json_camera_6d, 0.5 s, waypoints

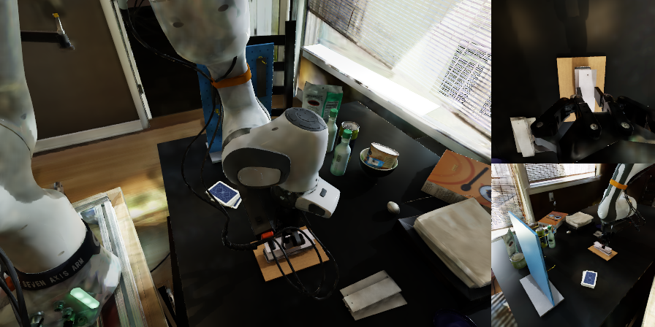R 89 185 653, -2 75 66, -30 -64 71, 30. Camera 626, -2 -76 -65
{"arm": {"position": [0.089, 0.185, 0.653], "rotation": [-0.955, 0.179, -0.237, -0.297, -0.638, 0.711], "gripper": 0.030}}

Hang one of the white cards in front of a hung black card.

{"arm": {"position": [0.041, 0.054, 0.666], "rotation": [-0.901, -0.341, -0.269, 0.163, -0.839, 0.519], "gripper": 0.000}}
